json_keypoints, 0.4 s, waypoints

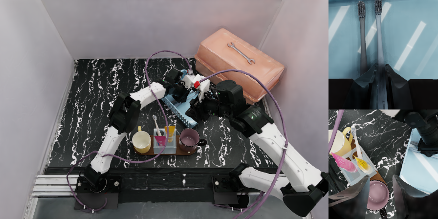R 222 -86 284, 49 72 -49, 82 -57 -2, 35. L 441 -98 24, 28 -64 -72, -86 -50 11, 10. Camera -170 15 943, 51 0 -86, 0 -100 0
{"right": {"points": [163.1, -172.2, 343.0, 199.4, -70.1, 284.7, 244.3, -101.5, 283.5]}, "left": {"points": [408.3, -21.4, 110.0, 428.4, -105.5, 25.4, 454.4, -90.6, 22.0]}}

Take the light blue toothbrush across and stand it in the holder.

{"right": {"points": [163.0, -172.3, 342.9, 199.0, -69.8, 284.7, 244.7, -101.7, 283.5]}, "left": {"points": [407.7, -22.4, 126.1, 431.1, -102.8, 39.5, 448.3, -92.8, 37.2]}}
